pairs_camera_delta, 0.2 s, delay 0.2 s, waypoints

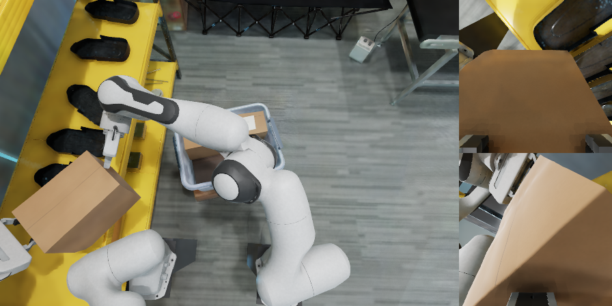R -396 37 807, -21 98 0, -42 -9 90, 0. L -589 225 719, 37 -16 91, -76 -62 20, 70. Camera 1120, 0 -33 -94

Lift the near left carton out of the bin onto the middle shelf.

R: position x=-43 y=+56 z=-27 rotation rx=-5.8 ry=+5.9 rz=-1.7 | L: position x=-32 y=+37 z=-13 rotation rx=+0.4 ry=+1.9 rz=+0.1
